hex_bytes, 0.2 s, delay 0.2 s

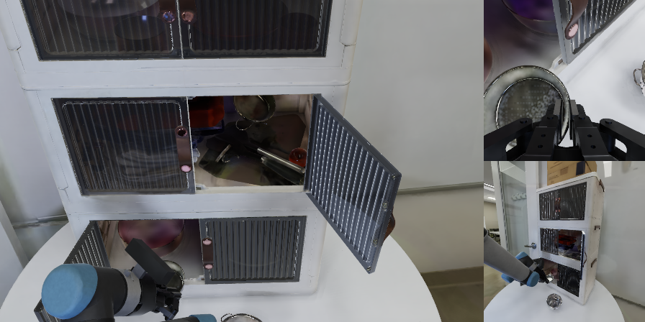R -140 844 548, 38 79 48, 71 8 -70, 6. Camera 947, 0 67 74, 100 1 0

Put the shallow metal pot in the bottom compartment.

85A7B285E8197FB814FF4
